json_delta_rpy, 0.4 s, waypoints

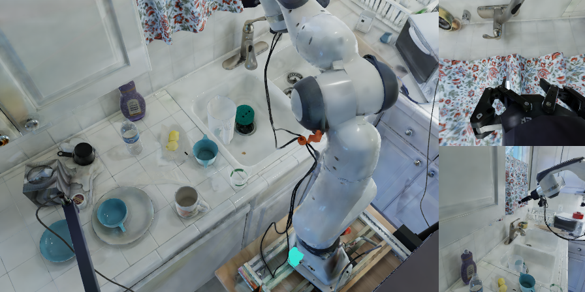R 700 -303 652, 85 -6 -52, 7 100 1, 88. Camera -115 473 1461, 42 -33 -85, -61 -79 0

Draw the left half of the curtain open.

{"arm": {"position": {"x": 20.7, "y": -5.8, "z": -4.0}, "rotation": {"roll": -0.7, "pitch": -2.6, "yaw": 2.8}}}
